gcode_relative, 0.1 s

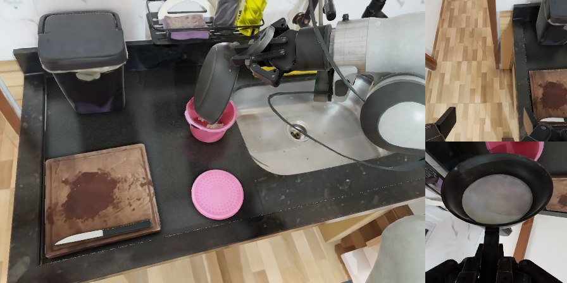R 496 -229 477, 52 71 -48, -85 40 -33, 21. L 346 361 542, 45 1 -89, -2 -100 -2, 88. Camera 71 -3 864, 51 -25 -83, -26 -96 13

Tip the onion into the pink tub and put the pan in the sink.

T1 G91 G1 X0.0 Y0.0 Z0.0 A0.0 B0.0 C0.0 S0.0
